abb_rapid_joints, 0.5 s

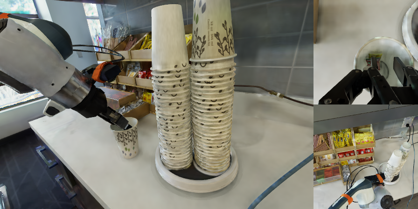R joints -81 -58 68 -162 99 128 99, 429 -133 106, 57 -3 -82, -5 -100 0, 32. Camera 201 -502 341, 67 64 -38, 65 -75 -11
MoveAbsJ [-81.0,-57.9,68.2,-162.3,99.0,128.0,99.2], vmax, fine, tool0;
g_MoveTo 31.8;

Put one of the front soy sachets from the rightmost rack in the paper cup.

MoveAbsJ [-79.4,-58.9,64.4,-161.7,94.6,126.9,102.1], vmax, fine, tool0;
g_MoveTo 32.1;
